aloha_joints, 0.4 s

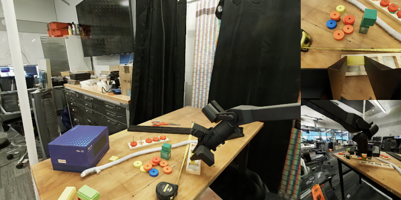R joints -13 98 77 -36 -23 -32, 433 -28 59, 57 28 -77, 44 -90 0, 29. Camera 142 470 439, 70 -66 -25, -69 -72 -4
[-0.220, 1.711, 1.348, -0.636, -0.403, -0.553, 0.33]

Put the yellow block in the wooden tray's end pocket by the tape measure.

[-0.225, 1.692, 1.313, -0.619, -0.423, -0.580, 0.27]
